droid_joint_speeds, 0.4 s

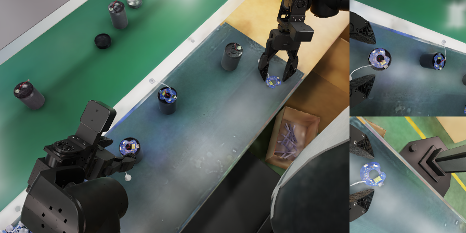R joints -9 -60 28 -75 9 -47 82, 239 -358 8, -33 38 -86, 76 65 0, 59. L joints -16 42 -23 -122 -21 54 -83, 405 162 133, 9 -49 -86, -98 -18 0, 59. Camera 175 217 792, 26 -29 -92, -75 -66 0

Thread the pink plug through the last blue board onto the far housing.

[-0.02, 0.00, 0.00, 0.00, 0.00, -0.02, 0.02, 0.54, 0.00, 0.00, 0.00, 0.00, 0.00, 0.00, 0.00, 0.35]
